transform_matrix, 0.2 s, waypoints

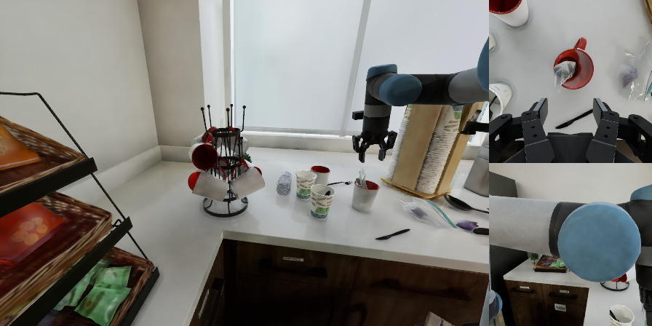R 398 -481 238, -8 -16 -98, -78 -60 16, 55. Camera 277 341 475, 62 -70 -36, -74 -67 1
matrix: 0.620 -0.781 -0.076 0.398 -0.780 -0.604 -0.162 -0.481 0.081 0.160 -0.984 0.238; gripper: 0.055

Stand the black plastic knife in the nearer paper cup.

matrix: 0.415 -0.903 -0.115 0.384 -0.897 -0.385 -0.215 -0.462 0.150 0.192 -0.970 0.205
